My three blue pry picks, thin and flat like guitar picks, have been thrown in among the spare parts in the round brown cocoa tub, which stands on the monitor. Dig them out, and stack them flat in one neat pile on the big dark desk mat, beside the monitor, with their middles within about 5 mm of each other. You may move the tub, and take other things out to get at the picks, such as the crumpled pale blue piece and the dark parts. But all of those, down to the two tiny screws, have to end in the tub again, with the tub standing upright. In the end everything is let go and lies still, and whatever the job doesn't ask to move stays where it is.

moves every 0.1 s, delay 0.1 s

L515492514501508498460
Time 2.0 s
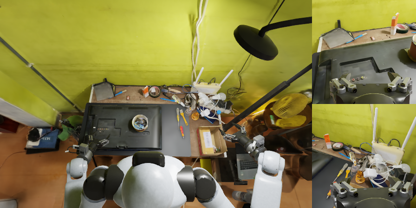C566 R607742329467558574591500541090e607715187 L418781327522558578597498475090e416732181

L530484527502515497460
L543478534502521497460
L551476533501524497473e427500559
L556476529498526498485e419488573
L558481523495527501493
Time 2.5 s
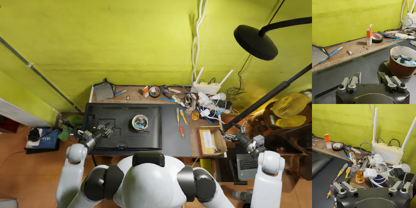C566 R607742329467558574591500541090e607715187 L438772340549556567583492445038e393734201

L559484516492526504500
L557487511490525506500e436437611
L550493504488523511500e450411617
L540501499491520513500
L523503498491513513500e491435575
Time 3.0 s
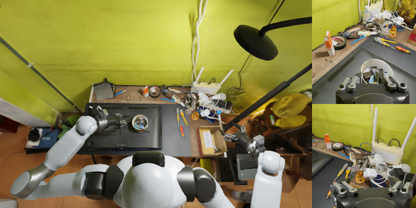C566 R607742329467558574591500541090e607715187 L466765346567567533555486418034e363714247

L522502498492510510500e497440568
L505506500489508520500e506398581
L497507501491506519500e507403569
L498512501488508528500e529363595
L492517502487508538500e555331611
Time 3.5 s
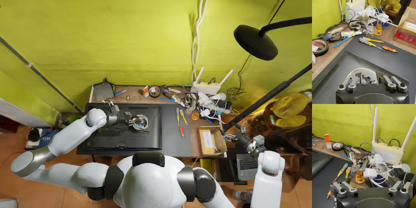C566 R607742329467558574591500541090e607715187 L481764343570569519543481412034e364703270

L483523505487508548500e588302619
L463529512491505558500e615284611
L438534524496500566500e641274591
L413534540503494569500e650287560
L402526554510490565500e651316527
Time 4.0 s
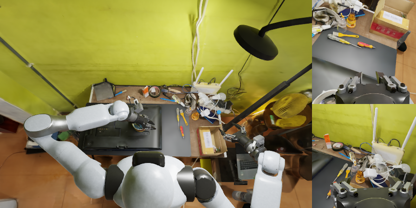C566 R607742329467558574591500541090e607715187 L502768331555583492528473408034e382677304

L414509555512489547500e610376499
L449495538510493522500e552445488
L484498511503498505500
L497501500
L500500500
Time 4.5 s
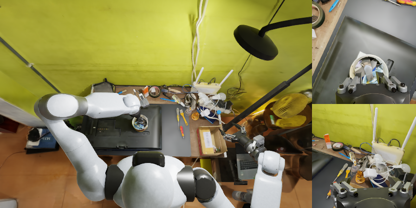C566 R607742329467558574591500541090e607715187 L480773345510599504543500410034e417635311

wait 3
L499512500496490506500
L499524500493479512500
L499529503496487509500e557501519
L498528505500497504500e531507514
L497519501
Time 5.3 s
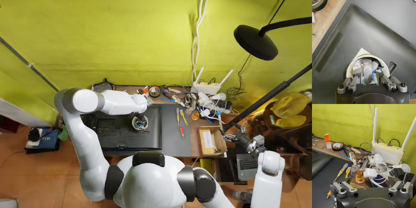C566 R607742329467558574591500541090e607715187 L480781345499600499558500419034e432635317

L499511499
L500504501
L499502500
L499501500500500500494
L499501500500500500494
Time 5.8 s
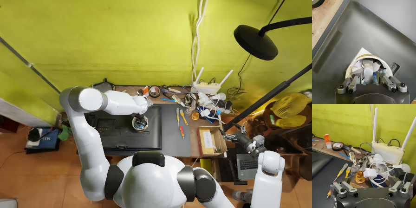C566 R607742329467558574591500541090e607715187 L480785345498600499559500419033e435637319

L499501500500500500488e504498499
L500501500500500500488e504498499
L500500500500500500488
L500500500500500499488
L500500500500500500494
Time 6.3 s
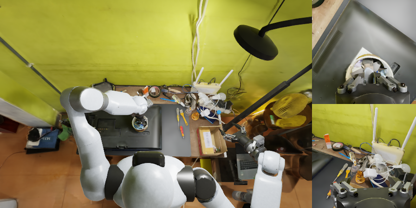C566 R607742329467558574591500541090e607715187 L479785345498600499559500419021e435637319

L501500499499500500494
L500500500500500500494
L500500501500500500504
hold
hold
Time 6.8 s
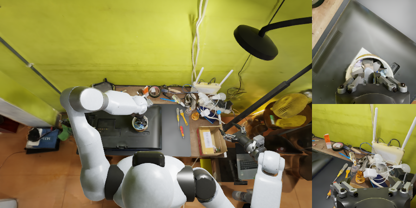C566 R607742329467558574591500541090e607715187 L479785345499600499559500419021e435637318

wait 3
L500485500
L500470500
L505464507503510496500
L509468511505520492500
L514480517504528488500e479494488
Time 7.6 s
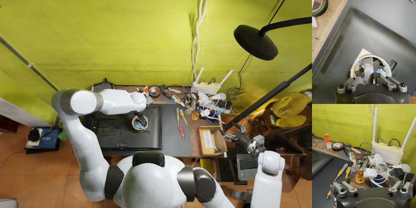C566 R607742329467558574591500541090e607715187 L480775347501600501550500413021e431633314

L520490525504534486500e488501497
L517499531503535486500
L518505532501535485500
L516514530499535485500
L515520530497535486500e490552534
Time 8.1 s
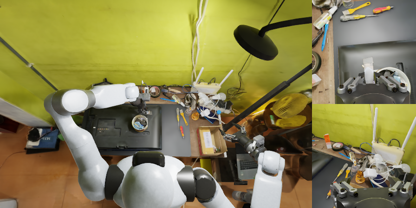C566 R607742329467558574591500541090e607715187 L490773359527596495486499401021e423639316

L509532522496530488500e493560535
L508540516496525489500
L503544507497513494500
L502543505499503498500e500540515
L501530501e495528508
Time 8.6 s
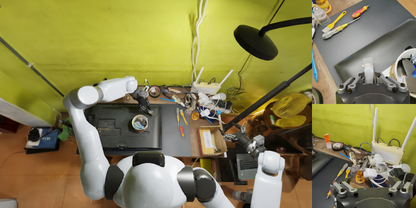C566 R607742329467558574591500541090e607715187 L493790367536590476446499416021e423662330

L503517500
L502505502
L501501502
L501500501500499500514
L502500501500500500514
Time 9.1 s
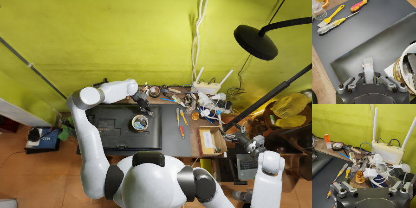C566 R607742329467558574591500541090e607715187 L493797367536590476446499416022e422669332

L502500500500500499511
hold
hold
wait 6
L500486500
L500473500
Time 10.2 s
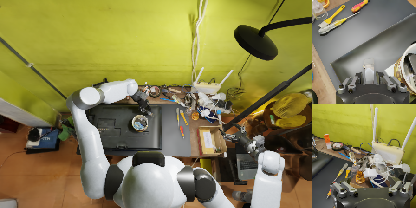C566 R607742329467558574591500541090e607715187 L493796366537590476446499416034e421668332

L500456502502500502519
L499449501504499505519
L491453489507498510513e485460477
L483461477509497515500e484458472
L475472459511497518500
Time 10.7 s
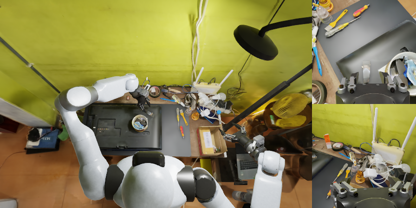C566 R607742329467558574591500541090e607715187 L490777364527595483450499414052e418653324

L468480451513498521500
L465493449510498520500
L470502455508498517500e510476484
L480508470505499512500e515487495
L489511481503500509500
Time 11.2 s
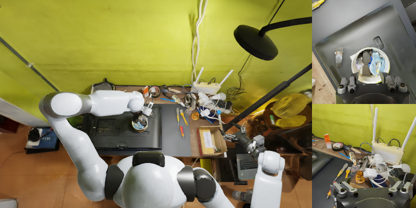C566 R607742329467558574591500541090e607715187 L476772344496600502455500411052e419636313

L494506494502499505500
L498502497
hold
hold
L500500501500511499524
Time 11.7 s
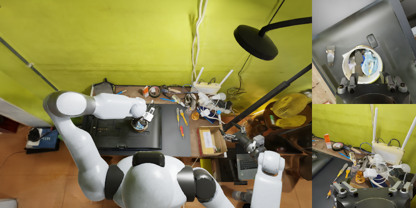C566 R607742329467558574591500541090e607715187 L474774341490599504456499410052e422635313

L501501501499521498524
L499502499497533498517
L500503500496542498500
L499503499495545499500e486509502
L499502501495546499500e483514505
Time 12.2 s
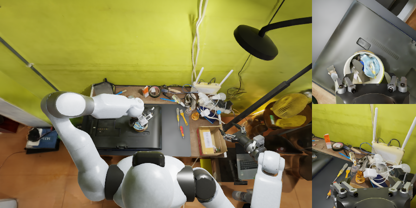C566 R607742329467558574591500541090e607715187 L475775341496600503414499449075e422634312

L503503501494545499500
L503503502495545500500
L503503503496541501500e494517511
L503503502496536501500e492520512
L504502502497526501500
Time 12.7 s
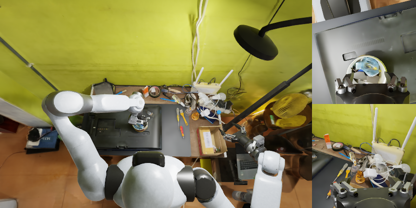C566 R607742329467558574591500541090e607715187 L475777342496600497404497528075e417640316

L503501501498517501500
L502500501500508500500
hold
hold
hold
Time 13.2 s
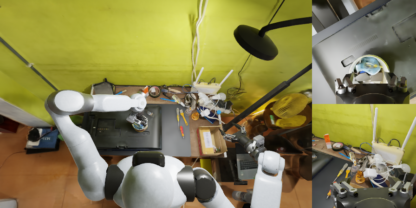C566 R607742329467558574591500541090e607715187 L476777342494600496412497547075e416644319

hold
L500512500
L500524500
L499526498
L499521499
L499513501
L499508500
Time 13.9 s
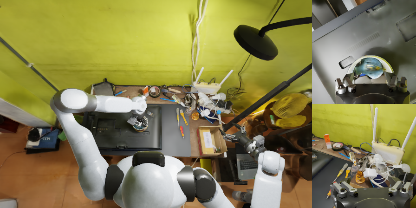C566 R607742329467558574591500541090e607715187 L477786342495600496412497548075e417649322

L499504501e507497501
L499502500e507496501
L498500502500500501494
L499499502500500501494
L499499502500500500488
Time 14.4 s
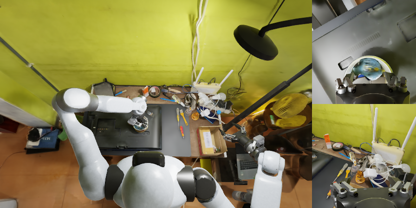C566 R607742329467558574591500541090e607715187 L477788342494600495412497548073e419650323

L499500501500500500488
L499500501500500500488
L500500501500500500488
L500500501500500500494
L500500500500500500494
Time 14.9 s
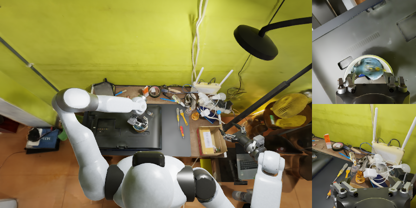C566 R607742329467558574591500541090e607715187 L476788342494600495412497548067e419649323

L500500500500500500494
L500500500500500500504
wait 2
L500485500
L500470500
L497463502501492500500
L494464502501484500500
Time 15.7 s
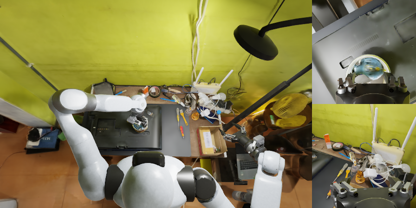C566 R607742329467558574591500541090e607715187 L476780342495600494411498545067e418645319

L481475504501473500500
L472485505501465500500
L464494504500462500500e467500480
L464497504500462500500e462506481
L466501502500461499500
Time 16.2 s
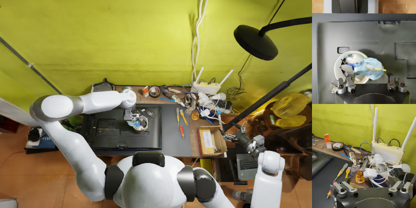C566 R607742329467558574591500541090e607715187 L465771344499600493400498491067e409638309

L468503503500462499500
L469508502500464499500
L471513501500464500500e470517487
L484529499500476500500e479525503
L496544496499489499500
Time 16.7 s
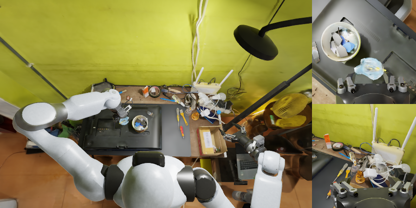C566 R607742329467558574591500541090e607715187 L449775346503600496427500432067e395643302

L501547495498497499500
L499544497
L499531498
L499519498e497516508
L500508500e496510502
